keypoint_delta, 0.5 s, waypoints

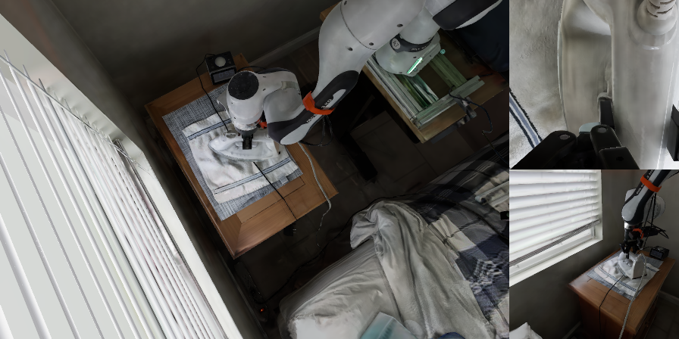R -18 1012 379, 2 100 1, -1 1 -100, 35. Camera 1144, 0 97 26, 100 0 0

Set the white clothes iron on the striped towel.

R484508500494500461495498531
